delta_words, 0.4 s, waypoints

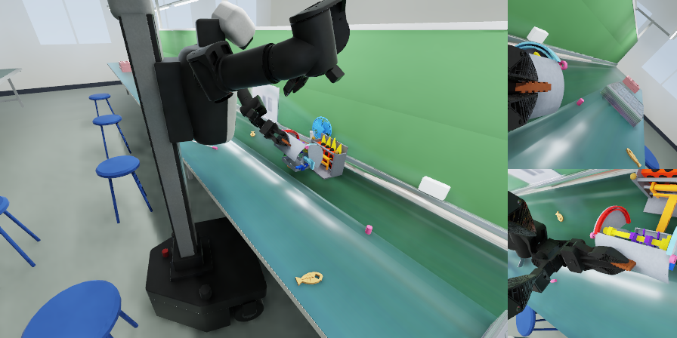R 152 225 996, -30 81 51, -74 14 -66, 45. L 155 463 1016, 58 19 -79, -63 72 -29, 12. Camera 647, 0 51 86, 100 0 0

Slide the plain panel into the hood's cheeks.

R right 0 tipaway 0 L right 3 up 3 away 1 tipnear 1 tipleft 2 close 12
